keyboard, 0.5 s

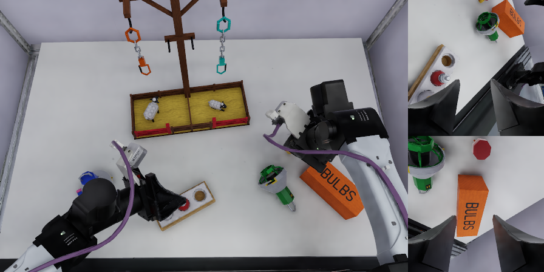R 258 732 245, -3 97 23, 60 -17 78, 53. L -82 723 143, 75 42 51, 63 -68 -38, 46. Camera 899, -2 93 37, 100 2 0

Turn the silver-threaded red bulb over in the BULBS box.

R> d24 r62 s58 i11 e37 j13 L> d7 f32 s5 i12 e20 j31 x1
